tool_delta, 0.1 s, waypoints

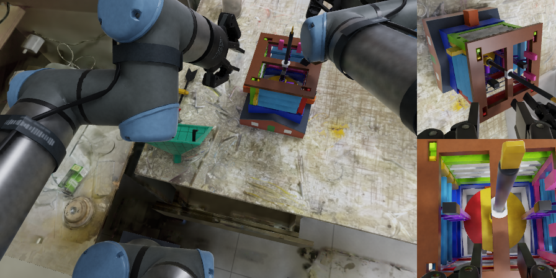R 185 606 490, -37 92 11, 34 2 94, 31. L -2 467 386, 39 83 40, 33 -53 78, 33. Camera 885, -12 91 40, 99 13 0

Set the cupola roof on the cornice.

R507495490505504515499 L513483505503501498501
